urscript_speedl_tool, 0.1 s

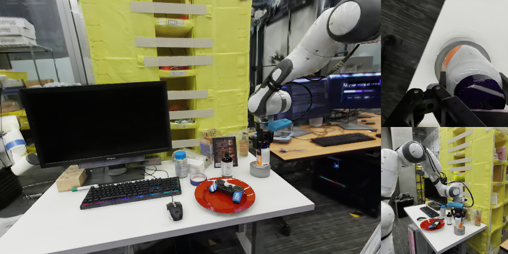R 348 395 891, 3 100 0, -83 3 -56, 64. Camera 521, -2 26 97, 100 6 0

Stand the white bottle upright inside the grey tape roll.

speedl(in_tool([-0.001, 0.002, -0.004, 0.00, 0.00, 0.00]), a=5)
rq_move(184)
